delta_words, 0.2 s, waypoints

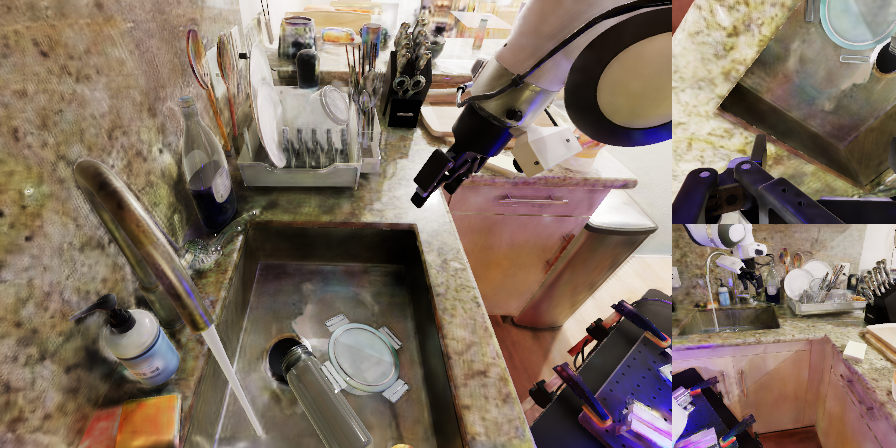R 166 334 423, -29 95 9, -76 -17 -62, 87. Camera 669, 1 68 73, 100 -2 0

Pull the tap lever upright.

R left 51 up 4 near 2 ccw 2 tipleft 2 close 11
